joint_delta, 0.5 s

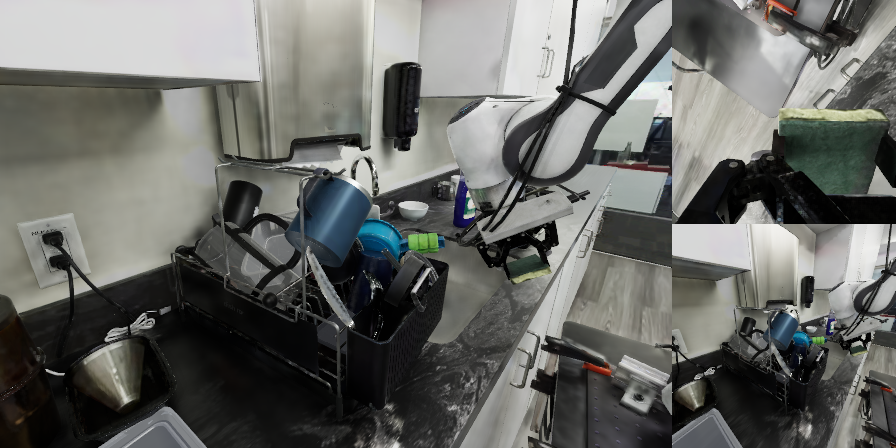R joints -21 -8 9 -158 -26 128 71, 274 -133 260, -37 -29 -88, 81 36 -46, 66. Camera 246 559 570, 55 -76 -34, -81 -58 -1

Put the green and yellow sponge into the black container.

R421566416592510536426459
